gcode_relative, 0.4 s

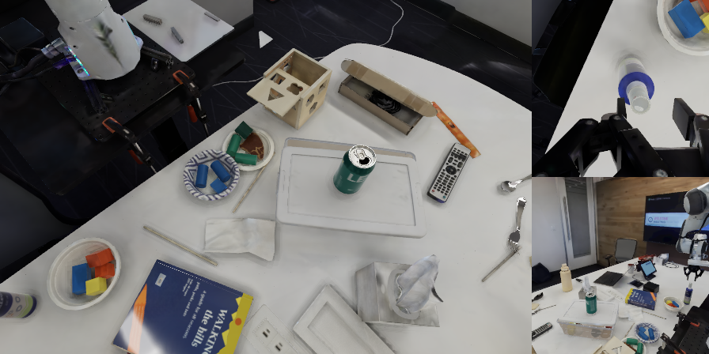R 274 -510 228, -3 1 -100, 92 38 -2, 48. Camera 693 -178 728, -30 34 -89, 74 68 1

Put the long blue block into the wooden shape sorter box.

G91 G1 X41.7 Y75.6 Z-24.5 A-2.7 B4.6 C21.8 S38.9
